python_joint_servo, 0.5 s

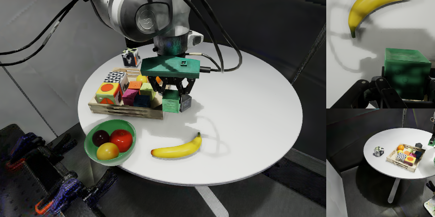R joints -10 28 -7 -120 2 148 -45, 558 -167 131, -1 -2 -100, -47 88 -1, 48. Camera 214 -417 498, 55 47 -69, 62 -79 -4
arm.servo_j([-0.173, 0.480, -0.114, -2.101, 0.044, 2.581, -0.781])
arm.gripper.move(0.048)

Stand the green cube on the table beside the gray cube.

arm.servo_j([-0.235, 0.559, -0.094, -2.110, 0.094, 2.672, -0.849])
arm.gripper.move(0.007)
